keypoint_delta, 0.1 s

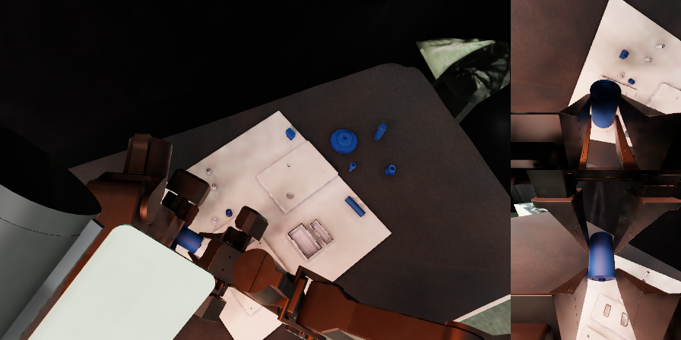R -100 643 148, -77 41 49, 48 -15 87, 32. L -137 631 166, 9 99 12, 49 -15 86, 29. Camera 778, 0 91 42, 100 1 0

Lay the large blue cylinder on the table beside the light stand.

R502499498503501504499502496 L498497500494500496501498508
